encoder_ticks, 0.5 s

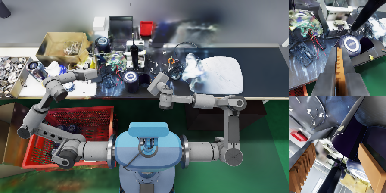R joints 24 89 -86 -108 -77 32, 466 -40 186, 68 19 -71, -65 60 -46, 42. L joints -51 25 -105 -115 74 -38, 436 296 335, 65 -49 -58, -34 -87 35, 0. Camera -165 10 1145, 47 1 -88, 1 -100 -1
2323,3056,1070,815,1172,2414,42,1473,2334,858,743,2885,1611,0

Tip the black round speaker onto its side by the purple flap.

2185,3051,1021,580,1176,2825,40,1473,2334,858,743,2885,1611,0
